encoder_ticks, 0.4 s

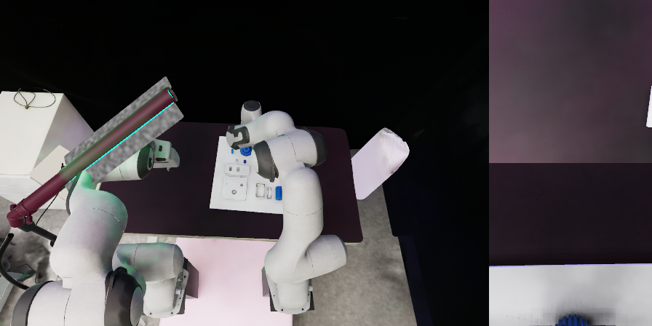R joints 12 39 1 -109 -1 149 65, 606 -110 29, 0 0 -100, -11 -99 0, 14. L joints 1 -38 0 -159 -1 121 46, 331 256 299, 0 -2 -100, 1 -100 2, 78. Camera -139 -40 1236, 46 -3 -89, -3 -100 2
2185,2497,2060,806,2033,3739,2792,14,2058,1620,2053,244,2041,3421,2572,78

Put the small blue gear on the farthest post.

2185,2502,2060,808,2033,3743,2792,29,2058,1620,2053,244,2041,3421,2572,78
